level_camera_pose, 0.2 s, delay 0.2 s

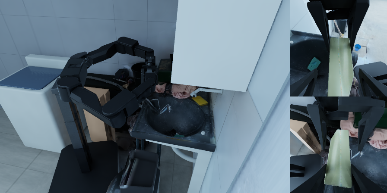R 25 570 1007, -2 60 80, 100 0 2, 39. L 30 579 1062, -4 53 -85, -100 0 4, 74. Camera 826, 0 56 83, 100 0 0
R506643502498560580600500502039 L508645515496553415400500504074

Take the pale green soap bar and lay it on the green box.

R506643502498560580600500502025 L507645515496552415400499505024
